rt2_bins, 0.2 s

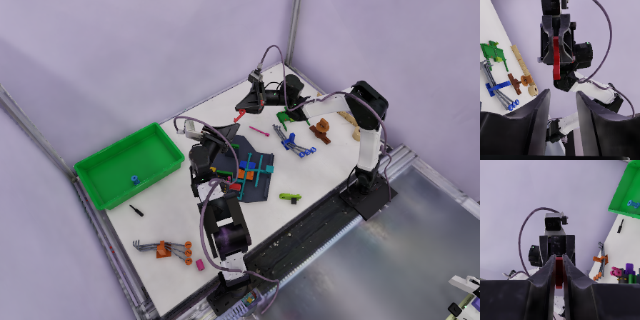R 422 -19 298, 46 87 17, 30 3 -95, 7. L 361 47 287, 48 -86 15, -33 -2 94, 35. Camera -167 411 1055, 45 -33 -83, -60 -80 0

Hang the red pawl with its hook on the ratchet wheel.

0 128 128 128 128 128 128 255 132 121 130 128 128 128 150
